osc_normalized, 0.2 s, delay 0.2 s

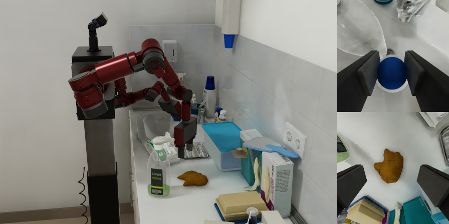R 410 -346 136, 0 0 -100, 59 81 0, 78. L 466 240 79, 44 27 -86, 59 -81 4, 33. Camera 138 -1767 859, 13 93 -34, 99 -13 0

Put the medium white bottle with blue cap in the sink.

[0.005, 0.003, -0.035, -0.024, 0.015, -0.014, -0.99, -0.001, -0.007, -0.031, 0.000, 0.000, 0.000, 1.00]
